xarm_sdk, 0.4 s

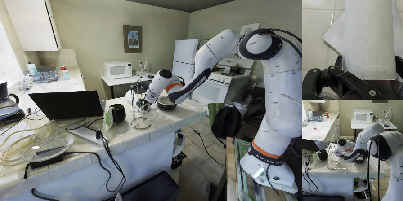R 711 19 359, 55 -20 -81, -43 -90 -7, 88. Camera 269 674 771, 46 -79 -42, -86 -51 1
arm.set_servo_cartesian([711.0, 19.4, 359.3, -175.3, -35.2, -28.1])
arm.set_gripper_position(850)

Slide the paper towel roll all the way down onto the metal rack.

arm.set_servo_cartesian([709.6, 19.5, 358.5, -175.4, -35.0, -28.0])
arm.set_gripper_position(807)
